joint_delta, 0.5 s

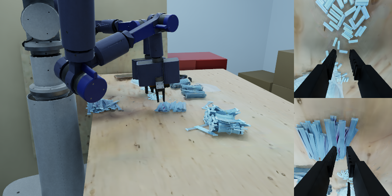R joints -90 105 68 -102 -14 100 130, 385 -97 44, 13 5 -99, -92 37 -10, 15. L joints 47 92 -20 -73 -39 91 20, 421 101 13, 1 -1 -100, -100 -7 -1, 22. Camera -4 -915 365, 36 87 -33, 93 -38 0

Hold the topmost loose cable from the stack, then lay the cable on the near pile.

R498497503503503495499499 L502498501499500500501501
